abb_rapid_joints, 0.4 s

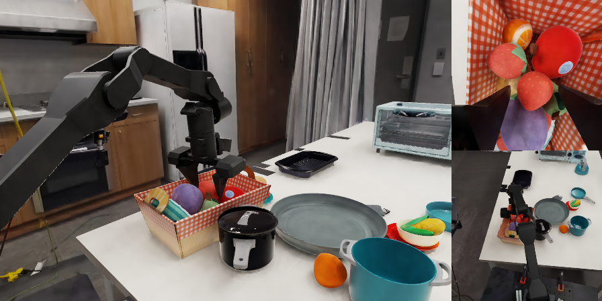R joints 25 147 132 -70 0 9, 468 213 93, 9 3 -100, 27 -96 -1, 67. Camera 109 -312 367, 60 75 -27, 78 -63 -3
MoveAbsJ [24.6,146.5,131.6,-69.7,0.4,9.0], vmax, fine, tool0;
g_MoveTo 67.2;

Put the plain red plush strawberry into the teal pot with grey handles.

MoveAbsJ [24.6,146.8,131.5,-69.4,0.4,9.0], vmax, fine, tool0;
g_MoveTo 53.2;
